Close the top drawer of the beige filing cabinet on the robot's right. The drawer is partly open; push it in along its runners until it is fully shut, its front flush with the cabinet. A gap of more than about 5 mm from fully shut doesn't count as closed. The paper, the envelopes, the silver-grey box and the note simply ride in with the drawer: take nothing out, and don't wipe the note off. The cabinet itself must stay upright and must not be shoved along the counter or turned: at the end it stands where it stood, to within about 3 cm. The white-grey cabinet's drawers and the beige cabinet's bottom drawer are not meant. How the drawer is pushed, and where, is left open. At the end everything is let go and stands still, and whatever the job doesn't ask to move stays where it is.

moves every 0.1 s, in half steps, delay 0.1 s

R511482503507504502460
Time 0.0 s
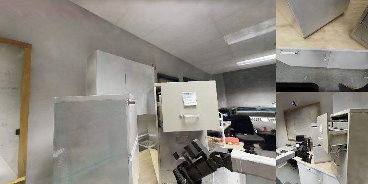C495 R546603386448568552572502569073

R522464506514508507460
R541434514526516512460
R558412522535524515462
R568404529542530516483
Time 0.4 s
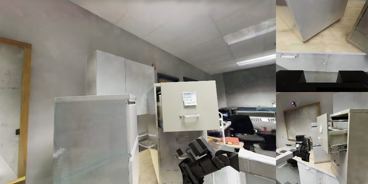C495 R549596386446561559574501567009

R569404533541530514500
R570408535540532512500
R570410537540532512500
R570406537541532514500
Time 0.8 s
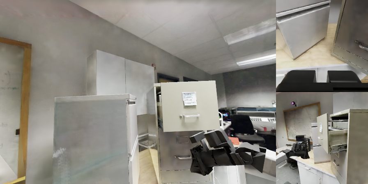C495 R559580388451540577583496555000

R571398539543532515500
R569396541543532515500
R567396542543530515500
R566394546543530515500
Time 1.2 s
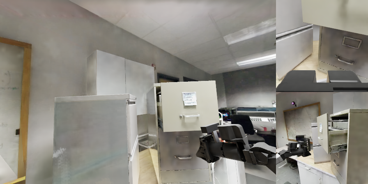C495 R570565393461518590591493540000

R565392549546530517500
R561392556546528517500
R558392563548528516500
R547412574543526515500
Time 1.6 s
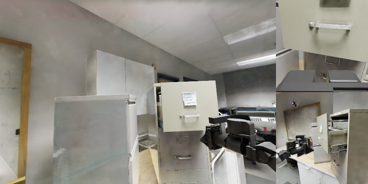C495 R582547400478490597597495522000

R531432585539522514500
R520456573530518511500
R511482572521514509500
R509498570514512507500
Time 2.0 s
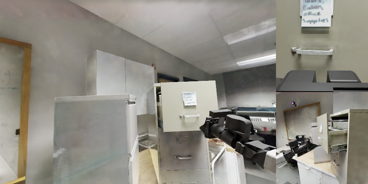C495 R585538410487473595599499513000

R508508568509510504500
R505520571501506502500
R502526576
R500520577
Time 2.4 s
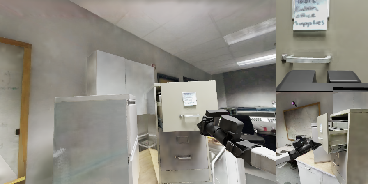C495 R586537418491467594600500509000

R499512587
R500508608
R500504593
R500504601
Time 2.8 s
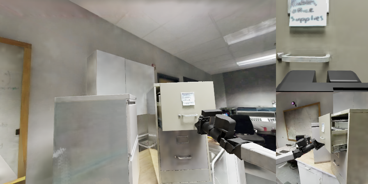C495 R586538427492469595600500509000

R500510606
R500512583
R500514591
R499514598
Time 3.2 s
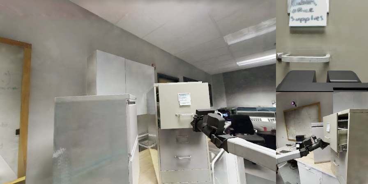C495 R586537439492469595600500508000

R498514585
R498514594
R500516591
R500516585
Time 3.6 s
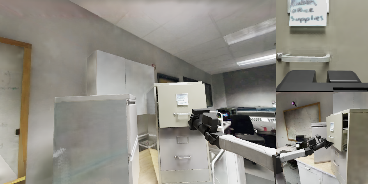C495 R586537449493469595600500507000

R499516581
R499516573
R499518565
R499518558
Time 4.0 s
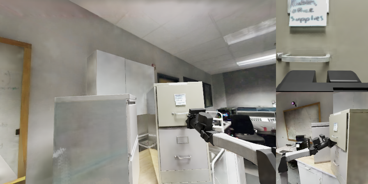C495 R586537458493469595600500507000

R499518550
R499518542
R498518540
R498518540
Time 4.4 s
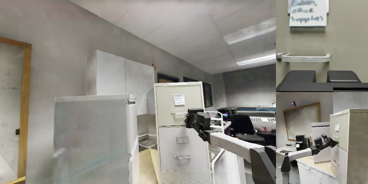C495 R586537462493468595600500507000

R499518544
R499518550
R499518550
R499518550506498500500
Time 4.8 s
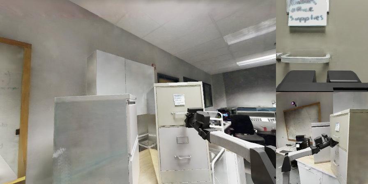C495 R586537463493472596600500507000

R498518548508498500500
R498518548509498502500
R498518548509498502500
R498518548509498502500
R499518550509498502500
R498518548509498502500
R498518548509498502500
R499518525509498502500
R499518502509498502500
R500520475509498502540
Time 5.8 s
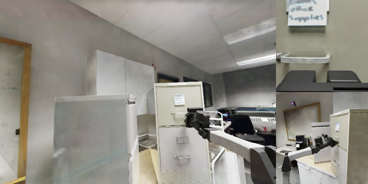C495 R586537463493472596600500507000

R499520451506498500540
R499514434502498499540
R500494430504498501540
R500490438504498501528
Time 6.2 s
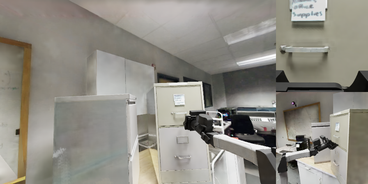C495 R588539455493469595600500507058

R496506454500498500516
R492528471
R491542484491500498500
R492546492489500499500
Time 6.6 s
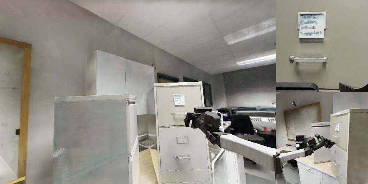C495 R588534447493465593600501508074

R494542491491500498500
R497534488493500498500
R498532484493502498500
R498528484493502498500
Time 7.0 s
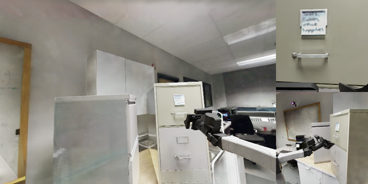C495 R587536445492466594600501509074

R497530490493502498500
R499532496493502498500
R501538504491502498500
R500540506491502498500
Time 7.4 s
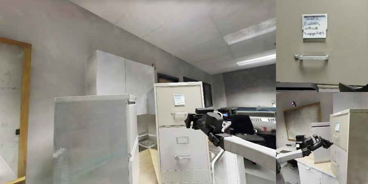C495 R587534442492465593600501509074

R500538506491502498500
R500538506491502498500
R500532506493502498500
R499518502
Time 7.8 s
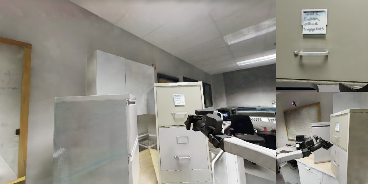C495 R587538443492467594600501509074

R498506501
hold
hold
hold
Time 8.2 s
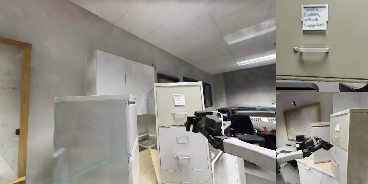C495 R587540443492469595600500508074

hold
hold
hold
hold
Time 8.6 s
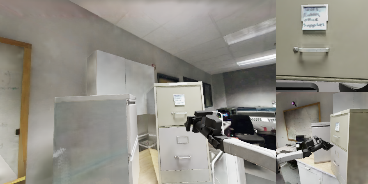C495 R587540443492469595600500508074

hold
hold
hold
hold
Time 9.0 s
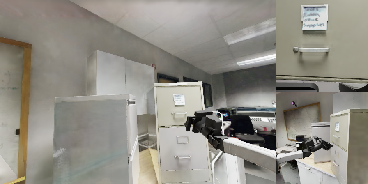C495 R587540443492469595600500508074

hold
hold
hold
hold
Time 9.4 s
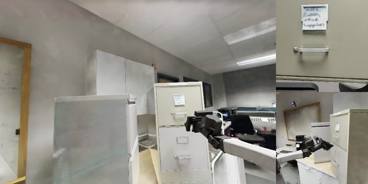C495 R587540443492469595600500508074

done
